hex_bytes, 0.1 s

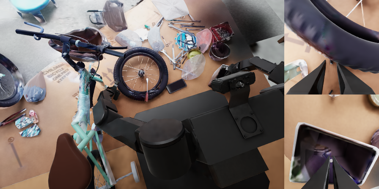R 622 966 458, -19 98 5, 23 0 97, 6. L -198 1051 367, 20 85 48, 87 6 -48, 29. Camera 1075, 0 95 31, 100 0 0

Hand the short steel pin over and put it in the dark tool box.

7FD7EF833807801809FFF7FC7FC80A800800800B2E
